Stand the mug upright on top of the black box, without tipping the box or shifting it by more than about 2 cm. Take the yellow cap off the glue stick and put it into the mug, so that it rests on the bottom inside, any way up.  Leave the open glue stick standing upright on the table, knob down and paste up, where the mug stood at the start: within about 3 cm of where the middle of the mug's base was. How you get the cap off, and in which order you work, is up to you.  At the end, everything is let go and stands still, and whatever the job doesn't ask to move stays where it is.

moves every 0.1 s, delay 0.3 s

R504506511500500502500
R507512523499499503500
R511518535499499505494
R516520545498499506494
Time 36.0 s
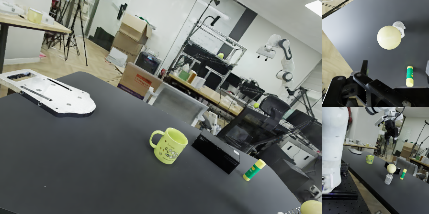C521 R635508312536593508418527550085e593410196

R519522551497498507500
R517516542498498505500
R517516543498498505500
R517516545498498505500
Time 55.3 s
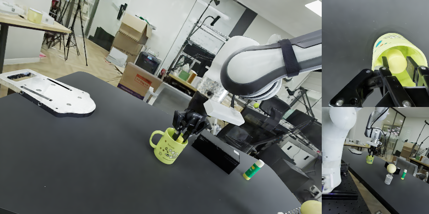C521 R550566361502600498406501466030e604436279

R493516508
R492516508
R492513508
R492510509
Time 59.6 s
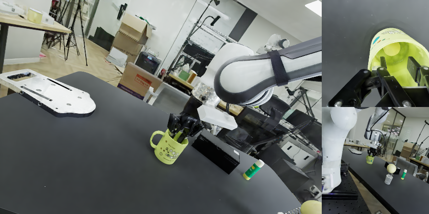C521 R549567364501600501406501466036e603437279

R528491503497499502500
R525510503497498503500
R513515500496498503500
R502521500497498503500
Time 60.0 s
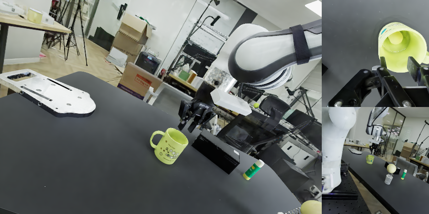C521 R555555367503600503405504468036e605432275

R495523501498497504500
R492524502499497504500
R492521505500497504500
R493519507501497503500
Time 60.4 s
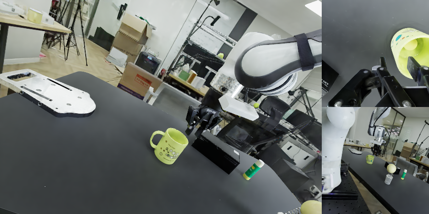C521 R560559365503600500405503468036e607432276

R493517508501497503500
R493517508501497503500
R493517509502497503500
R493517509502497503500
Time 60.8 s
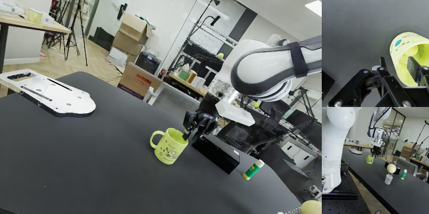C521 R560563364502600498405502468036e607434277

R493516509502497502500
R493513509502498502500
R493510509502498502500
R493508510502498502500
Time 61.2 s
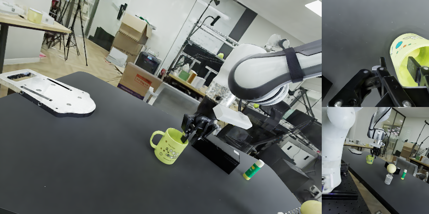C521 R560567364502600498405502468036e607435278

R494507510502498502500
R494507510502498503500
R494507510502498503500
R494507508
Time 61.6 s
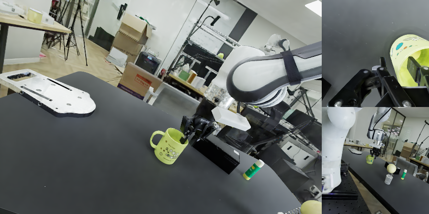C521 R559567364502600498406502467036e607436279

R496505507
R497502505
R498500504
R499499502
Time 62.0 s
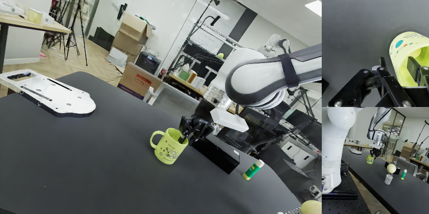C521 R558569366500600500406500466036e607437280

hold
hold
hold
hold
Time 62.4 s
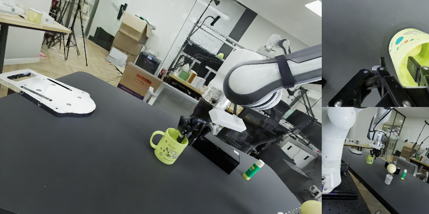C521 R558569367500600500406500466036e607438281

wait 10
R501499499499501499464
R501499499499501499464
R501499499499501499467
R501499499499501500476
R500499499500501500485
